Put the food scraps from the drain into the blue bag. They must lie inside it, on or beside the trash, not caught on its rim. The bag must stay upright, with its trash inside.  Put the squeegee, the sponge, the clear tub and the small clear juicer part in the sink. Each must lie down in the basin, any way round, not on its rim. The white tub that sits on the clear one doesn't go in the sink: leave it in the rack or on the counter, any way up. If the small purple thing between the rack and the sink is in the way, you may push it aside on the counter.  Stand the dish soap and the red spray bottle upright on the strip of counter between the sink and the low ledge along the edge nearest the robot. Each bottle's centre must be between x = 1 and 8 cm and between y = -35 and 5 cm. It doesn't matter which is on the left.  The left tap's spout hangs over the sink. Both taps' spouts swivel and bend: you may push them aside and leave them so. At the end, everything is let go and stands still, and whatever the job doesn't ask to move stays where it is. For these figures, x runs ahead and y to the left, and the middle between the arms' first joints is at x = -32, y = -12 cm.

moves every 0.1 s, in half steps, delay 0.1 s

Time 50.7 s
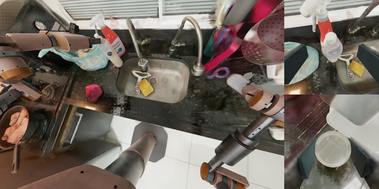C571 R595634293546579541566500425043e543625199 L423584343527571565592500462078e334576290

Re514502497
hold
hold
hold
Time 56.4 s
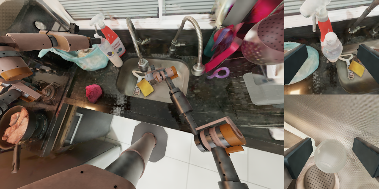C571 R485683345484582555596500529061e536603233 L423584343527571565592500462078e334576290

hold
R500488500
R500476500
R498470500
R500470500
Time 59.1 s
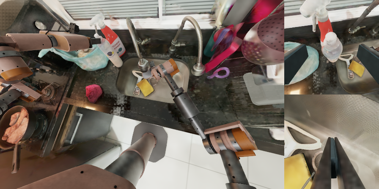C571 R489663337492582556597494522000e543608228 L423584343527571565592500462078e334576290

R575480440507528486500e516548443
R594468436511536485500e517550437
R611454430515544486500e515548431
R624442421518550490500e516546427
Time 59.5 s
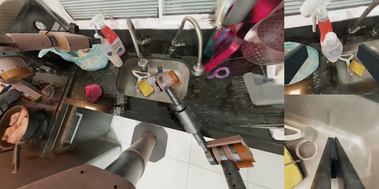C571 R508656324516578561599484495000e546617216 L423584343527571565592500462078e334576290

R632432413521554491500e516544425
R636428404523556493500e514538425
R633426397525556494500e514534425
R624430393526554496500e513528431
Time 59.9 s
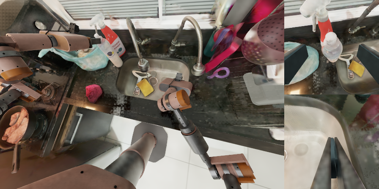C571 R536642305544566560587484454000e549625202 L423584343527571565592500462078e334576290

R608436396524550499500e511522440
R586448409521542501500e508516451
R564462428515530501500e506512464
R537478457508518500500e503506479
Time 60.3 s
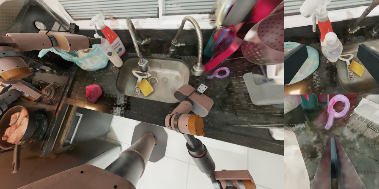C571 R554631287562558553569492428000e551628192 L423584343527571565592500462078e334576290

R515490482504508501500e500502492
R503498495
hold
hold
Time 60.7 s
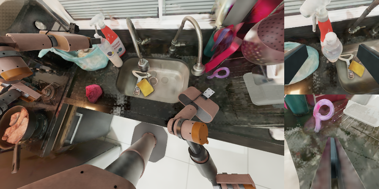C571 R556630284564557552566494425000e554628191 L423584343527571565592500462078e334576290

hold
R551496526505508495500e520494508
R669484571519526485500e566482522
R770468591528538477500e601468529
R744464564522532481500e587470524
R622480524510516492500e543484511
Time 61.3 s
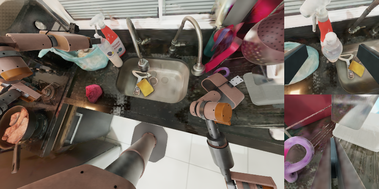C571 R598625298579541545549500413000e564625193 L423584343527571565592500462078e334576290

R528496506
R500500500
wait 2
R511500502
R523500503500502500500
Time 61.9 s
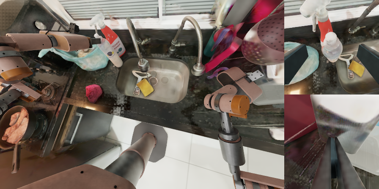C571 R601625299580541544548501412000e568624195 L423584343527571565592500462078e334576290

R529500502500504500500
R533500501498506498500
R525498501
R523498501
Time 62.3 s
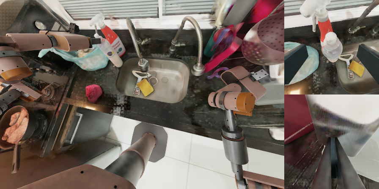C571 R606625299581541541546500411000e570623195 L423584343527571565592500462078e334576290

R527500502500504500500
R531500501
R531500501500504500500
R525500501
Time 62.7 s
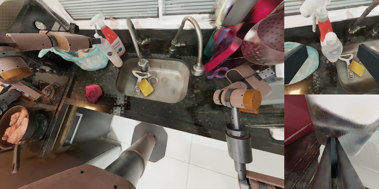C571 R612625300582541540544499410000e572622196 L423584343527571565592500462078e334576290

R525500501500504500500
R527500502
R531498501500504500500
R531498501
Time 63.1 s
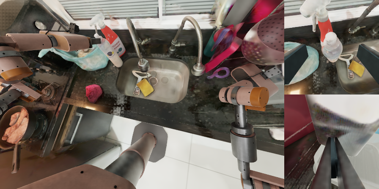C571 R617625300583541538542499409000e574621196 L423584343527571565592500462078e334576290

R527500502500504500500
R527500500
R529498502502504500500
R531498501
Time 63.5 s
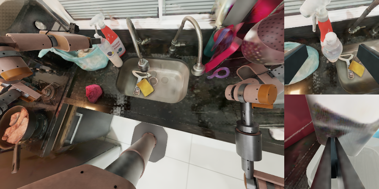C571 R623625301584541536540500408000e575620197 L423584343527571565592500462078e334576290

R529500502500504500500
R529500500
R516500500
R504492491500502500540
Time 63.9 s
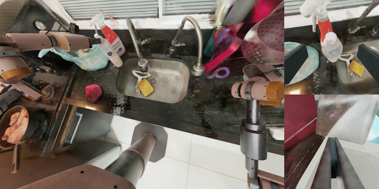C571 R628625301585541534538500407000e577619197 L423584343527571565592500462078e334576290

R496484482500502500540
R493480479500500500540
R493480479500500500519
R495480479500500500507
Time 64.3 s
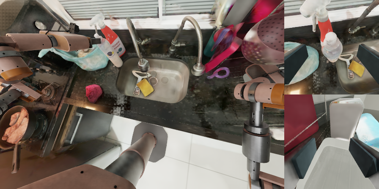C571 R626621298585540534538500407056e578619196 L423584343527571565592500462078e334576290

R493480479
R493480477
R497486484
R499494494
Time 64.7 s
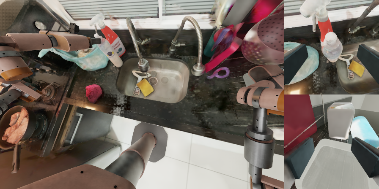C571 R625617294585540535538500407057e579620194 L423584343527571565592500462078e334576290

hold
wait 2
R500512498
R500524498
R502530500
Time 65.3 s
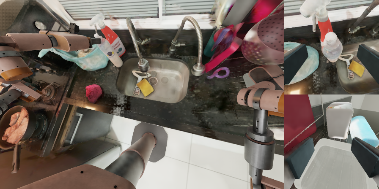C571 R625620293585541534537500407057e579620193 L423584343527571565592500462078e334576290

R500530500
R500522500
R500522500
R500526500
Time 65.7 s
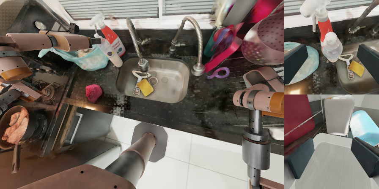C571 R626624293585541534537500407057e578621191 L423584343527571565592500462078e334576290

R500530498
R500530500
R500522500
R486510501
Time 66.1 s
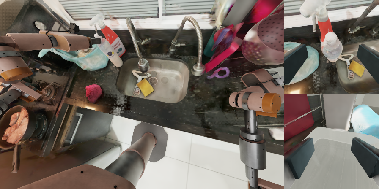C571 R626629293585540534537500407057e577622190 L423584343527571565592500462078e334576290

R476504501
R468504503
R468504503
R468504503
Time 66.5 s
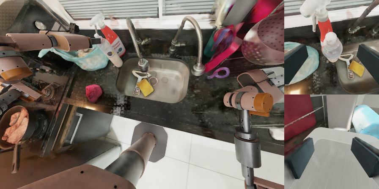C571 R621629294585539534537500407057e575622191 L423584343527571565592500462078e334576290

R468504503
R468504503
R468504503
R468504503
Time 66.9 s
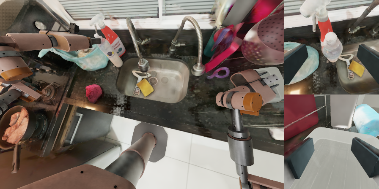C571 R616629294585539534537500407057e572623193 L423584343527571565592500462078e334576290

R468504503
R468504503
R468504503
R468502505
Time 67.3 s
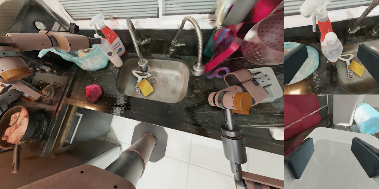C571 R610629295585539534537500407057e568624194 L423584343527571565592500462078e334576290

R468504503
R468504503
R468504503
R468504503
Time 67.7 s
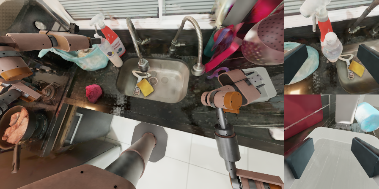C571 R604629296585539534537500407057e565624196 L423584343527571565592500462078e334576290

R468504503
R472504502
R474504504
R480504502
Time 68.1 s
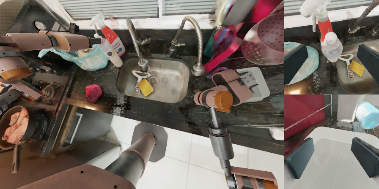C571 R598629296585539534537500407057e562625197 L423584343527571565592500462078e334576290

R488492501500502502520
R496480499500502502520
R498472500500500500506
R500470500
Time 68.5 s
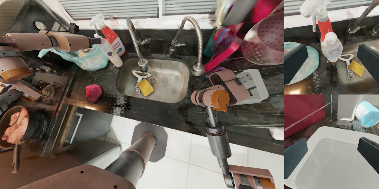C571 R596627296585540534537499407077e561624199 L423584343527571565592500462078e334576290

R500470500
R500470502
R500478502
R500490500
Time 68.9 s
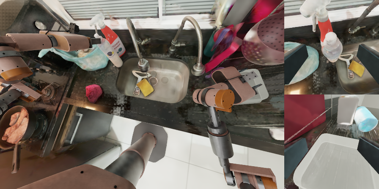C571 R596622296585540534537499407077e561623200 L423584343527571565592500462078e334576290

hold
hold
hold
R498500500494498499500e505498503
R487500499479490499500e516492509
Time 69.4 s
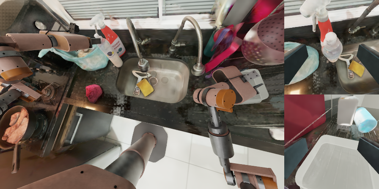C571 R596621296585541533537498407077e562623201 L423584343527571565592500462078e334576290

R478500495464480496500e529486512
R475500489453474492500e538484514
R474502485451472490500e540480516
R478502484457476493500e536482513
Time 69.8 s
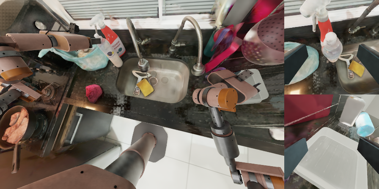C571 R591622294581548534552468421077e567620204 L423584343527571565592500462078e334576290

R487502489472484496500e525488509
R495500497489494498500e511494504
hold
hold
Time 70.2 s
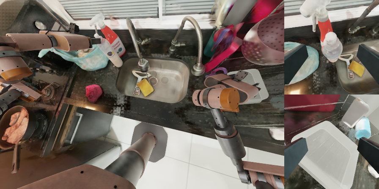C571 R589622293580550533556458429077e571618205 L423584343527571565592500462078e334576290

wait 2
R491506504493492495500e506498501
R470520513470476486500e517488511
R453538519445458473500e530476524
R452552515431448464500e540466530
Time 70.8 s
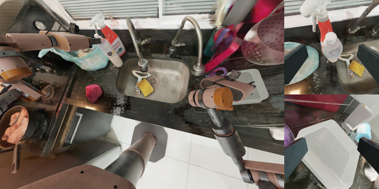C571 R583626295579550536562439451077e574616208 L423584343527571565592500462078e334576290

R468558503428450461500e543464529
R488552494434460463500e536466525
R498534492457476475500e524476517
R502512498483492489500e510490508
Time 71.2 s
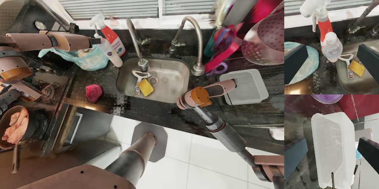C571 R579636294580548537551414501077e580610212 L423584343527571565592500462078e334576290

hold
hold
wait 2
R513504501
R524506505
